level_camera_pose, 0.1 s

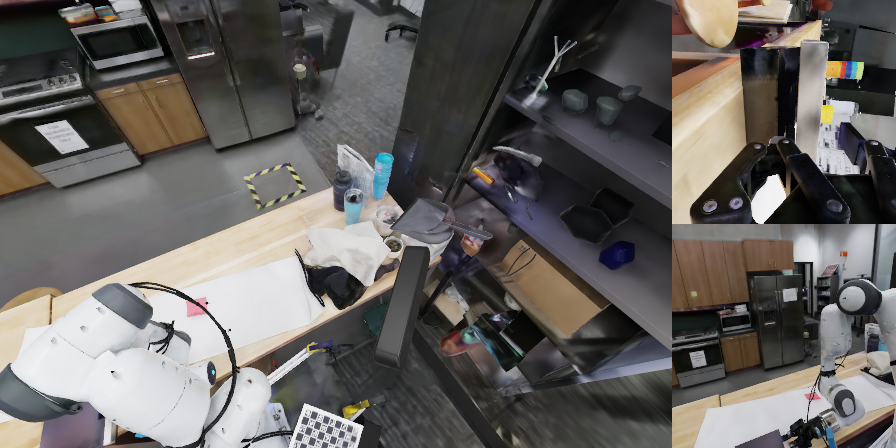R -687 1037 20, -93 23 -30, -22 -97 -7, 43. Camera 1116, 0 82 57, 100 0 0
R328759255407523470478403493043

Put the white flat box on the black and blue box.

R327765255410534472468406489046
